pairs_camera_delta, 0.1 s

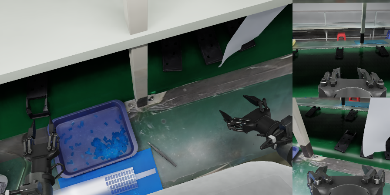R 262 19 915, -40 -41 82, 85 -51 16, 89. L -303 70 882, -18 -80 57, 98 -18 5, 47. Camera 1092, 0 -31 -95

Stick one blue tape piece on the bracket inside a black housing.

R: position x=-22 y=-18 z=+9 rotation rx=-4.1 ry=+2.2 rz=-3.6 | L: position x=+19 y=+19 z=+6 rotation rx=-5.8 ry=+1.0 rz=-0.2 grip=-33
